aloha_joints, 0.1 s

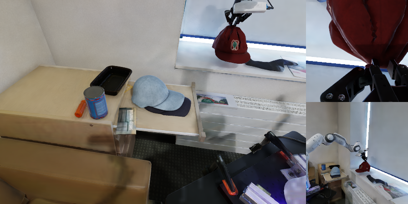R joints -13 47 -20 -75 11 144 -2, 744 -405 196, 31 -29 -91, 53 85 -9, 17. Camera 70 425 438, 67 -35 -66, -43 -90 6
[-0.222, 0.814, -0.350, -1.310, 0.188, 2.515, -0.032, 0.20]

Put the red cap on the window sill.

[-0.279, 1.025, -0.328, -1.058, 0.210, 2.482, 0.004, 0.00]
